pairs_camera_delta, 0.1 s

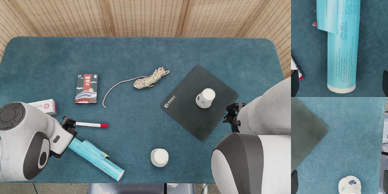R 231 111 547, 1 36 93, 1 93 -36, 85. L -302 158 744, 0 36 93, -50 81 -31, 85. Camera 857, 0 -36 -93

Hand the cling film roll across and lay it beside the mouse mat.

L: position x=-8 y=-1 z=+1 rotation rx=+0.0 ry=+0.2 rz=+0.3 grip=+1
